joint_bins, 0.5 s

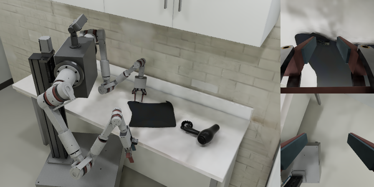R joints 123 -68 -83 -118 30 137 9, 387 -405 119, 24 2 -97, -1 -100 -2, 78. L joints -96 -105 118 -125 7 140 -120, 344 247 34, -9 -7 -99, 99 8 -9, 44. Camera 539 -1497 1290, -9 82 -56, 99 10 0

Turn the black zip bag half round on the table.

128 128 128 128 128 128 128 255 128 136 133 128 115 124 115 148
